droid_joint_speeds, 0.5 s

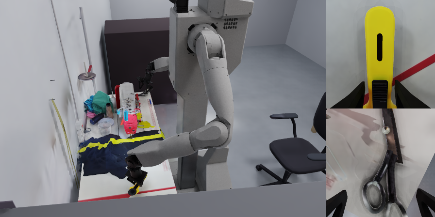R joints 36 -30 -26 86 6 -16 51, 261 -583 54, 41 21 -88, 47 -88 1, 89. L joints 1 53 -32 -86 -45 -19 63, 401 412 42, -5 -7 -100, -81 59 0, 38. Torso joints -100. Base. Camera 423 1340 1170, -14 -81 -56, -99 17 0

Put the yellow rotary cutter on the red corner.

[0.00, 0.00, 0.00, 0.00, 0.00, 0.00, 0.00, 0.01, 0.12, -0.06, 0.04, 0.25, 0.05, -0.04, 0.01, 0.83, 0.000, 0.000, 0.000, 0.000]
